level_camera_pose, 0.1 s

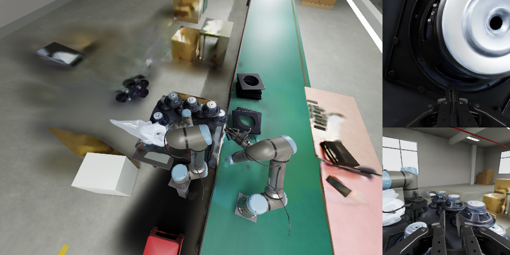R 306 1054 673, -67 0 74, 74 0 67, 23. L -36 1255 765, 1 100 1, -1 1 -100, 7. Camera 1304, 1 84 55, 100 -1 0
R577764418433500574574500567023 L491814441501600501499501400007

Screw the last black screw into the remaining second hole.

R577764418433500574574499567024 L491815441501600500499500400000
